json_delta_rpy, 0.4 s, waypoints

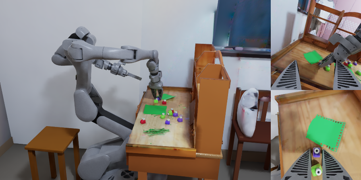R 507 185 20, 13 35 -93, 94 -33 1, 35. L 361 253 148, 93 -2 -37, 11 -94 31, 119. Camera 518 -1770 795, -9 94 -34, 100 10 0

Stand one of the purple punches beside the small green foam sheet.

{"right": {"position": {"x": -1.2, "y": -0.6, "z": 30.9}, "rotation": {"roll": 0.1, "pitch": 0.2, "yaw": -0.1}, "grip": 0.30}}
